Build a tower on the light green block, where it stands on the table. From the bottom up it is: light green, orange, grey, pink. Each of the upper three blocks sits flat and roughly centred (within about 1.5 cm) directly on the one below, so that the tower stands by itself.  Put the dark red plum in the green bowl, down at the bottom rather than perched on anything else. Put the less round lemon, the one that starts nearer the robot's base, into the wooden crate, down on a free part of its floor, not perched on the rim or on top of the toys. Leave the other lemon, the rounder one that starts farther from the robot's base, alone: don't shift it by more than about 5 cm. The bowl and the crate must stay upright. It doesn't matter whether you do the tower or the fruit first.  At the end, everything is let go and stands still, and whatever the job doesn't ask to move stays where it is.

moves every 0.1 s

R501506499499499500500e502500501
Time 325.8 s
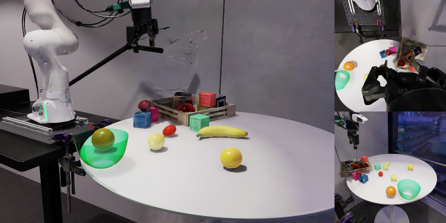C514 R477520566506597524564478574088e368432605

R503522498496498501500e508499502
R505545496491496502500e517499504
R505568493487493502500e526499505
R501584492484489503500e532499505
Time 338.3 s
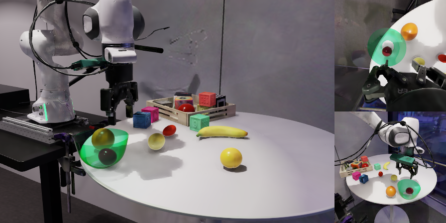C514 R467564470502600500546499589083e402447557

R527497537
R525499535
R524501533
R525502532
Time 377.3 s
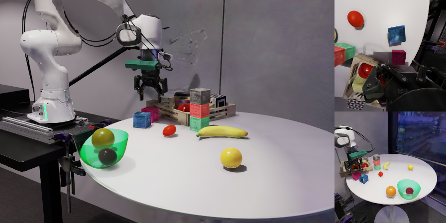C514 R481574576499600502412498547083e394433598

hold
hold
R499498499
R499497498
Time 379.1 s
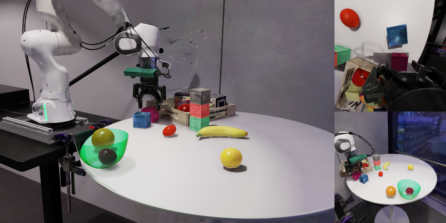C514 R480582576499600497412500547083e399435592

R507520502504500499500
R508514502503501499500
R509509501502501499460
R509506501502501498460
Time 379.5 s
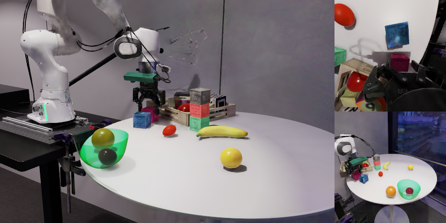C514 R479587576498600499412499547080e402436588

R509505501502500498460
R508504501502500498460
R508505501502500499460
R507505501502500499460
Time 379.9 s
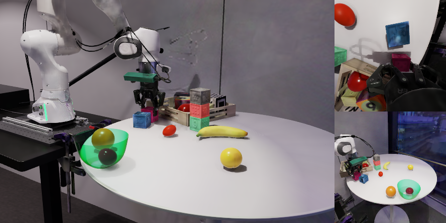C514 R480587576499600499412500547055e402436588

R508492501502500499460
R509480500502501499460
R512464497502503499490
R512451494502503500490
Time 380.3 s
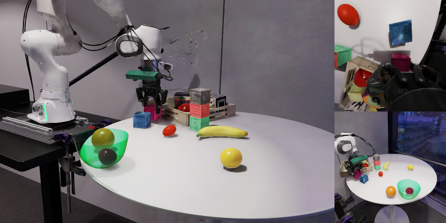C514 R483583575501600501413501549055e401436589

R517440487500504501490
R522434482500505501490
R529434479500506502490
R534438477501506502490
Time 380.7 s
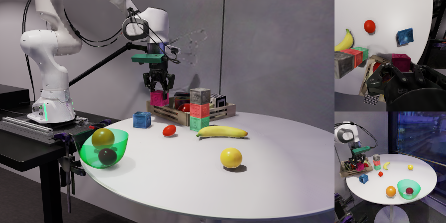C514 R490568570502600499416502553055e396434595

R539445475502507502490
R542451474503508502490
R544456473503508502490
R547460472503508503490
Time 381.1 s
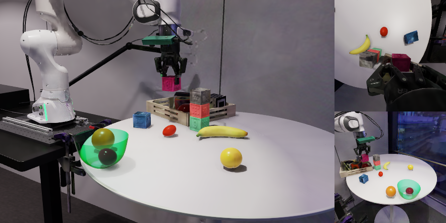C514 R504550561502600497420504560055e397434592

R549463471504508503490
R552465471504508503490
R547472474504507502490
R542479478504506502490
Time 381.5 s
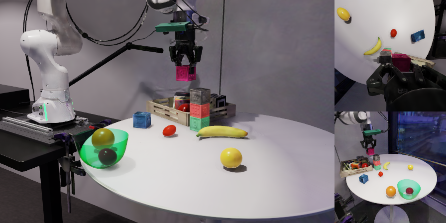C514 R517539551502600497425504566055e404438583

R537490483504504503490
R533497487504503503490
R528501491503503503490
R521507495503502503490
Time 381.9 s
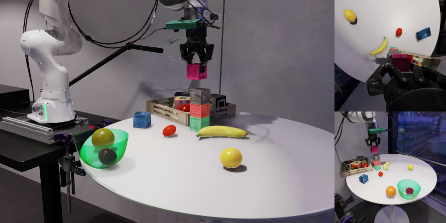C514 R526538546502600498428503569055e411442576

R514509498503502502490
R509510500503501502490
R506509501502501502490
R506507501
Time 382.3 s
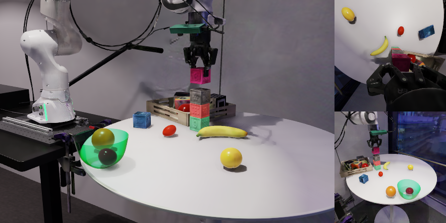C514 R528541544501600500429501570055e414445573

R505506502
R505506503
R504507503
R504505503
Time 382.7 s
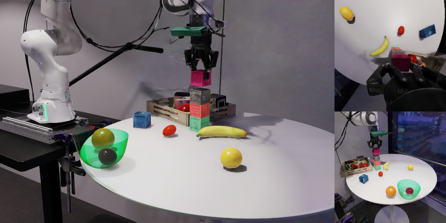C514 R529543544500600500429501571055e415446572

R504503503
R504501502
R504499502
R504499502
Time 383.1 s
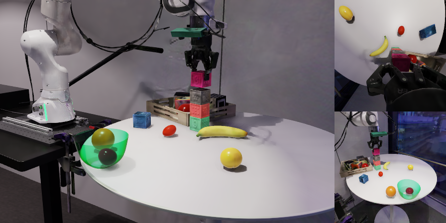C514 R529544544500600500429500571055e416447571

R503499503
R502500502
hold
hold
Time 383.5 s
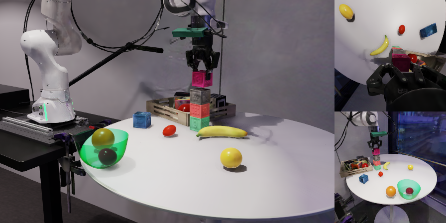C514 R530544545501600500429500571055e416447571

hold
R498499501
R498499501
R498499501
R498499502
R498499502
R498499501
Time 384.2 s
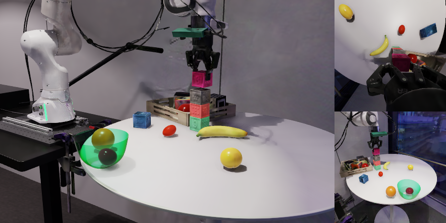C514 R530544545500600500429500571055e417447571

R499499501
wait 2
R500504500
R502510500
R502512500
R502513499
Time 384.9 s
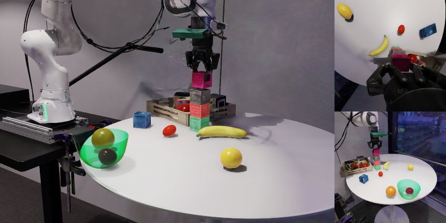C514 R530545545500600501429499571055e417447571

R502511499500501500522
R502508498500501499522
R503505498499501499522
R503504498499501499515
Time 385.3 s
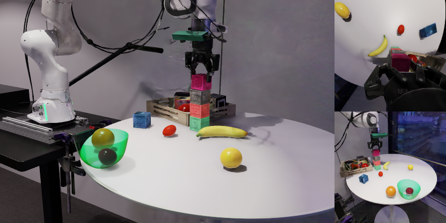C514 R530547545499600501429498571074e417448570

R501493499499501499505
R499481500
R499463500
R497447501
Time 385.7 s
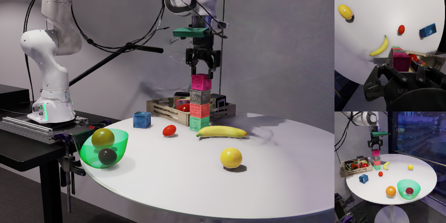C514 R530542544500600501430499571077e417447571

R496436502500500500511
R496431503500499500511
R496451503500499500510
R496473503
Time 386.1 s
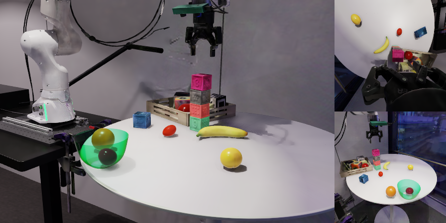C514 R530525544500600500431500572088e414445574

R496492502
R497501502
R497502501
R497502501
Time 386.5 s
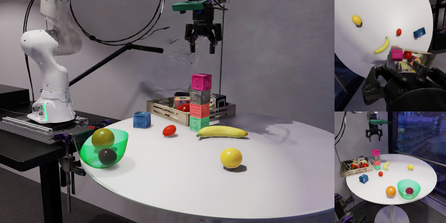C514 R530522544500600499431500572088e414444575

R498502501
R498502500
R499502500
R499502499
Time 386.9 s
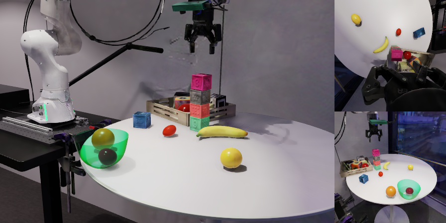C514 R530523545500600500430499571088e414444575

hold
hold
hold
hold
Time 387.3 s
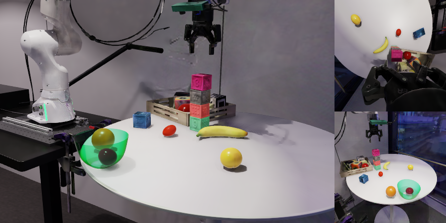C514 R529523544499600501430499571088e414444574

hold
hold
hold
hold
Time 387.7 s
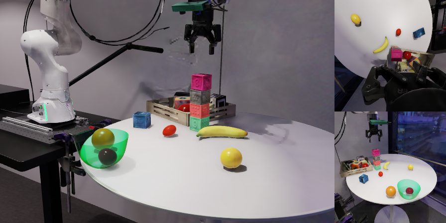C514 R529523545499600501430499571088e414444574

hold
hold
hold
hold
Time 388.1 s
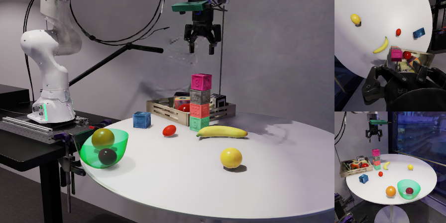C514 R529523545499600501430499571088e414444574

hold
hold
hold
hold
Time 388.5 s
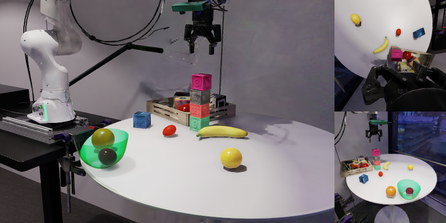C514 R529523545499600501430499571088e414444574

hold
hold
hold
hold
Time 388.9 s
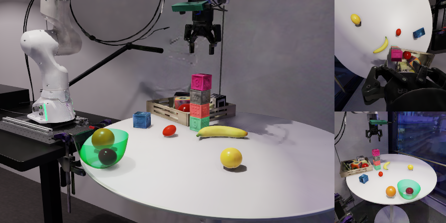C514 R529523545499600501430499571088e414444574

done
